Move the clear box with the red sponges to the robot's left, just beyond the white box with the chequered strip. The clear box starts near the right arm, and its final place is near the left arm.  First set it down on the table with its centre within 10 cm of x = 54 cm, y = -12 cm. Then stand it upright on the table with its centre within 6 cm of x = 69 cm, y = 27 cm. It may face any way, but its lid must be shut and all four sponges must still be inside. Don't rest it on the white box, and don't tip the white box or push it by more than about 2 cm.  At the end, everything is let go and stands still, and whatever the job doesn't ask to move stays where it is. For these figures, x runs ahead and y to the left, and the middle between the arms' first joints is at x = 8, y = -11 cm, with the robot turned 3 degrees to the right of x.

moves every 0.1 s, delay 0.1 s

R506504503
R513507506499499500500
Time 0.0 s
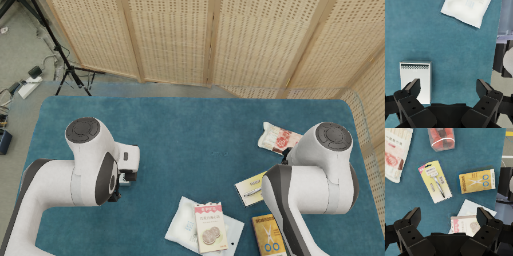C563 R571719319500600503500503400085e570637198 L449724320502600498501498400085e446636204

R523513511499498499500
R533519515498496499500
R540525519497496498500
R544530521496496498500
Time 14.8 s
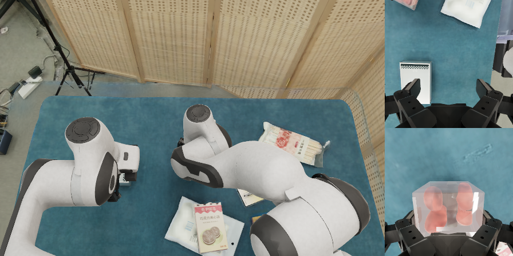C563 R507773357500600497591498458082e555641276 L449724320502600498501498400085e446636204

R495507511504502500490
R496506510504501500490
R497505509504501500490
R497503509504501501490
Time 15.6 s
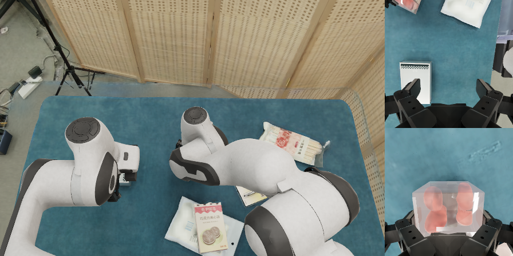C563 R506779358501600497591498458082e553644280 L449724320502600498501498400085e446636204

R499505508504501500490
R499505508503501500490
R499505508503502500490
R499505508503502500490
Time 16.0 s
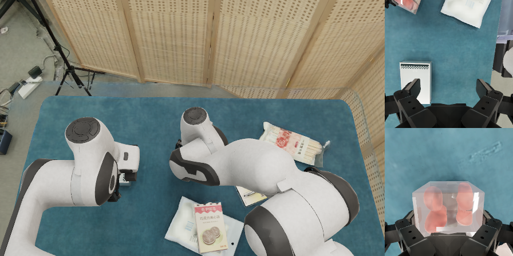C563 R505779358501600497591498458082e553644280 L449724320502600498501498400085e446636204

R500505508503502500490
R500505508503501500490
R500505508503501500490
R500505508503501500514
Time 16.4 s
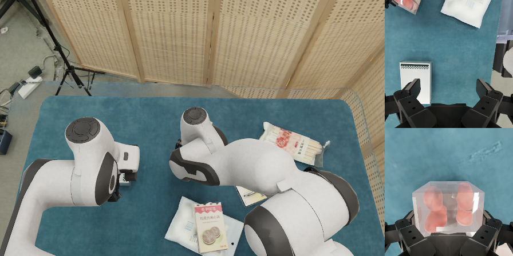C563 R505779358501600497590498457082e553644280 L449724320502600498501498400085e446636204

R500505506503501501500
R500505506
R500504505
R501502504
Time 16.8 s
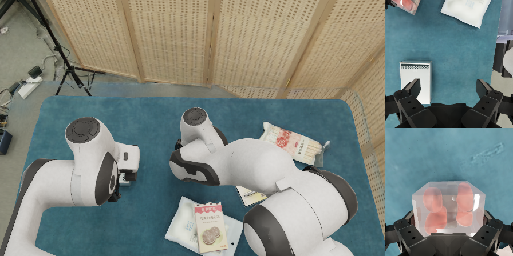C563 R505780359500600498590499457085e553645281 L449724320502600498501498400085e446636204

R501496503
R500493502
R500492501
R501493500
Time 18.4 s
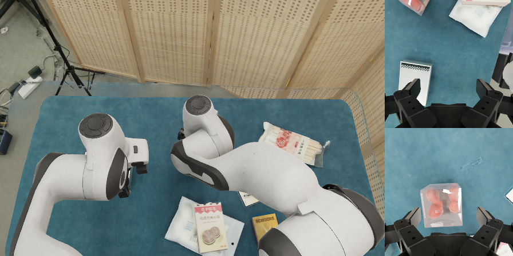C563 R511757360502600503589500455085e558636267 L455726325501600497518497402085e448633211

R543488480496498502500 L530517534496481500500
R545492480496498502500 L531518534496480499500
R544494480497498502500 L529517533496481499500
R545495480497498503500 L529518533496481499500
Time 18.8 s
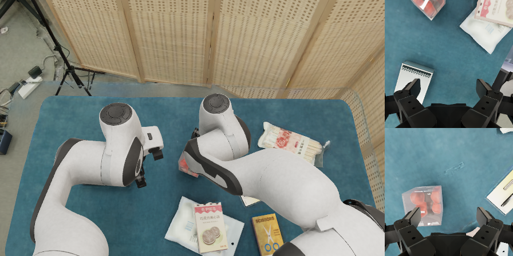C563 R524753358503600502589498455085e562633260 L464730332501600494536494407085e449630222

R545494480497498503500 L529519533496480499500
R543494481497498503500 L528519533496480499500
R544493481498498503500 L528521533496480499500
R544493481498498503500 L529522533496480499500
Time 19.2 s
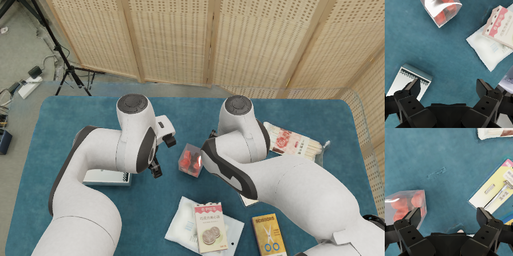C563 R537752355503600502589498455085e565631255 L470734338501600492550493414085e451629233

R542493481498498503500 L528522532497481499500
R542493481498498504500 L528523532497480499500
R542493481498498504500 L528525531496480499500
R541493481498498504500 L527525530496480499500
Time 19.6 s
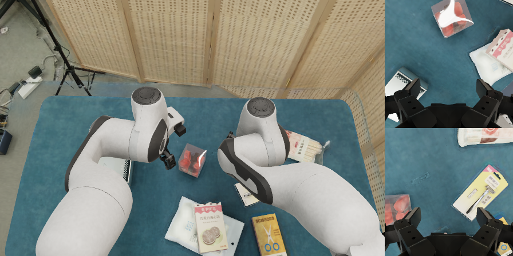C563 R551750353503600502589498455085e568630249 L478739345502599490566491425085e452629244

R539493482498498503500 L528529531496479499500
R536494483498498503500 L529533533496478500500
R526495485498498503500 L524529529497481500500
R514497487498498503500 L523533528497482500500
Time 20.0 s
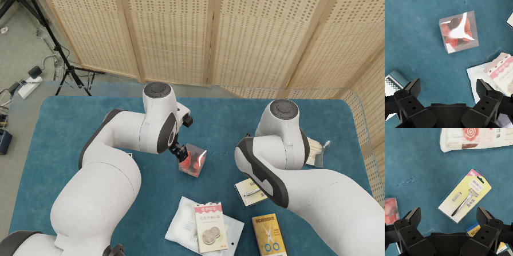C563 R565748350503600502589498455085e571629244 L486747352505599487581488443085e452631257

R504499489498498503500 L521533526497482500500
R499500491498497503500 L519532523498483501500
R497501492498497503500 L515524518498488501500
R497501492498497503500 L513522516499493501500
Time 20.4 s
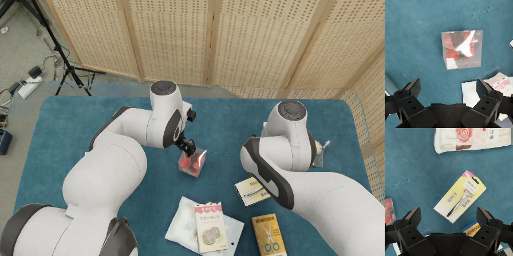C563 R566747349503600502589498455085e571629243 L490754357508599485589487456085e453633266

R497501492498498503500 L510520514500496501500
R497500493498498503500 L509519513501497501500
R499499495 L508519512500497502500
R500499498 L507516511
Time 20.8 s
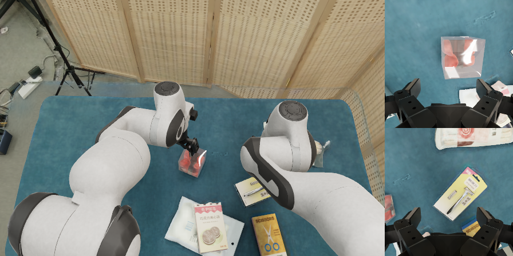C563 R566747347501600500590499457085e571629242 L493759359508599485591486460085e453636272

L507515511
L506515511
L506515510
L505516510
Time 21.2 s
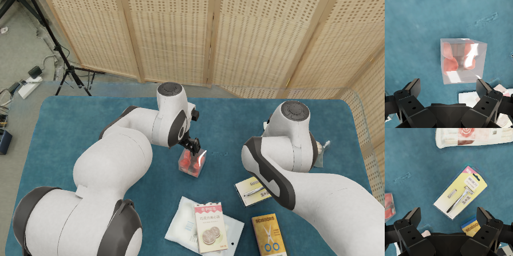C563 R566747347500600500590500457085e571628242 L494761360508598484591486461085e454637274

L505513509
L504511508
L503508508
L502507508
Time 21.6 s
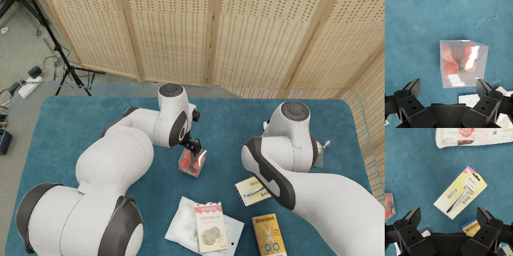C563 R566747347500600500590500457085e571628242 L495763360508598484591486461085e454638276

L502506508
L502506507
L502506506
L502505504
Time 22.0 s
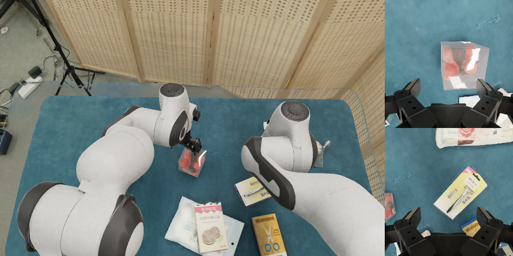C563 R566747347500600500590500457085e571628242 L495764361507599485591487461085e454638277

L501503503
hold
hold
L499498499
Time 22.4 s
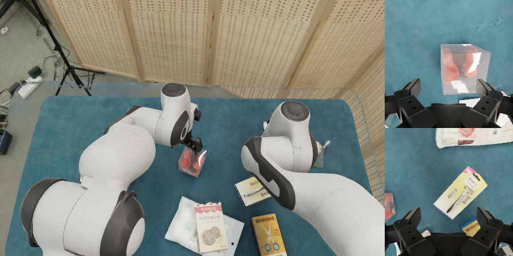C563 R566747347500600500590500457085e571628242 L496765363507599485591488461085e454639279

L499498499
L499498498
L499498498
L499498498
L499498498
L499498498
L499498498
L499498498
L499498498
L499498498
L499499498
L499499498
L499500497
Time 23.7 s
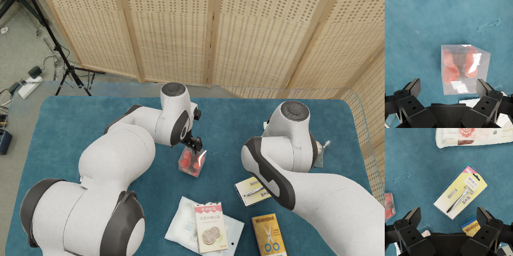C563 R566747347500600500590500457085e571628242 L496765363507599485591488461085e454639278

L499501497
L499501497
hold
hold
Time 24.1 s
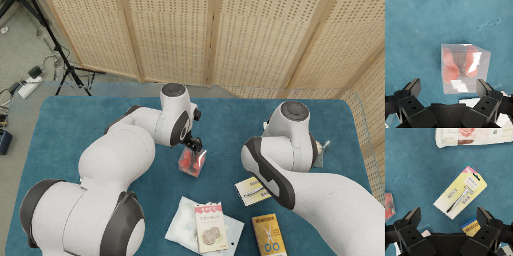C563 R566747347500600500590500457085e571628242 L495765362507599485591488461085e454639278

hold
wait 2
L503504501503500498500
L506508501505501497500
L510512500507501496500
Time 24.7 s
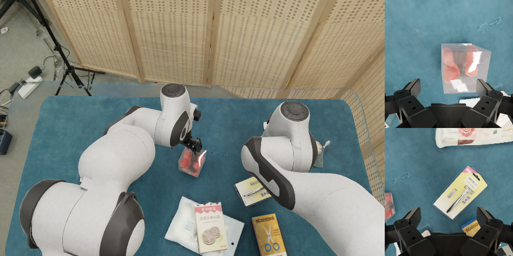C563 R566747347500600500590500457085e571628242 L495765363507599487591488461085e454639278

L513515498507501496500
L517515495507501496500
L520514493507501495500
L520511492506500496500
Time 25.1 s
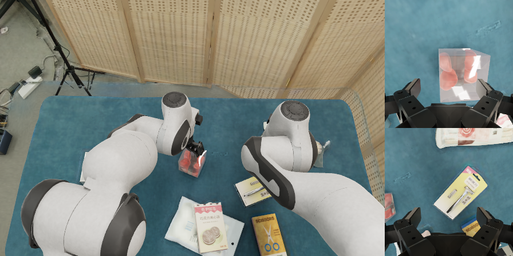C563 R566747347500600500590500457085e571628242 L498769362509599493591489460085e455639278

L520508492504499496500
L519505493503499496500
L518503495503498496500
L516503496503498496500
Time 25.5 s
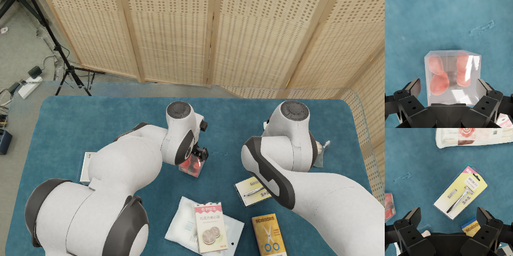C563 R566747347500600500590500457085e571628242 L502772360510599497590489457085e456639277

L513504497504498496500
L512506497506497496500
L512508496508497496500
L510508496505497498500
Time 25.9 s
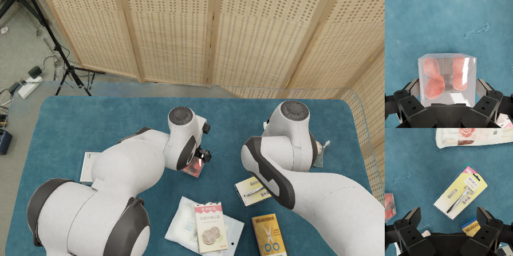C563 R566747347500600500590500457085e571629242 L505774359512599502590490457085e457639277

L508507496502498501500
L505507499499498504500
L503507502498498506500
L502509503497498507500
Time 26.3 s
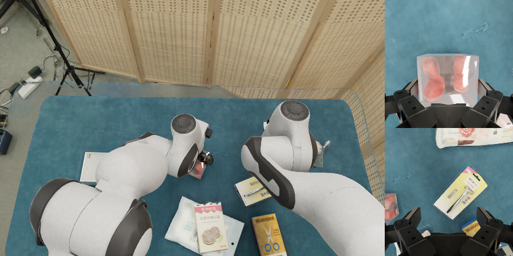C563 R566747347500600500590500457085e571629242 L507776357511599505590492458085e458639277

L502511504495499508500
L503512507495499508500
L504514508495499507500
L505514509496499504500
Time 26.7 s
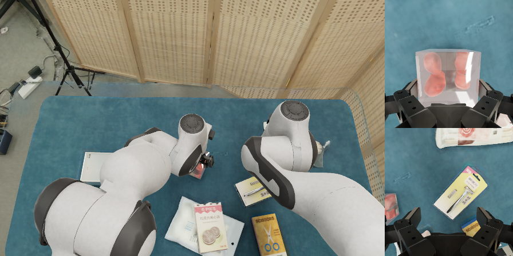C563 R566747347500600500590500457085e571629242 L506776356503600503591498458085e460639277

L505513509497499502500
L504511509
L503510508
L503508508
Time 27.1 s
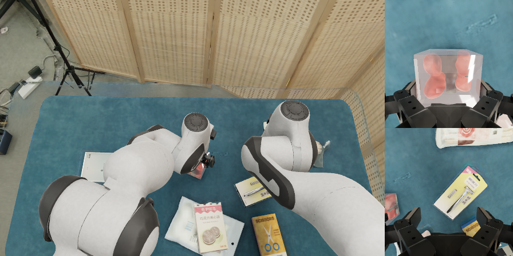C563 R566747347500600500590500457085e571629242 L506778356501600501591500458085e461640278

L503508508
L504507507
L503506505
L502504503
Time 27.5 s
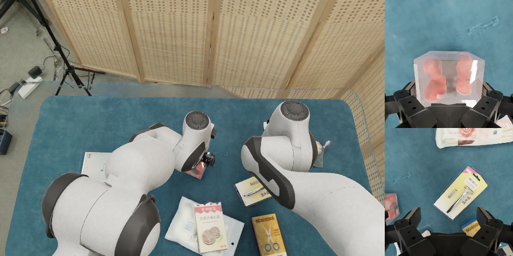C563 R566747347500600500590500457085e571629242 L507779358500600500591500459085e461641280

hold
hold
L499497499
L499497498
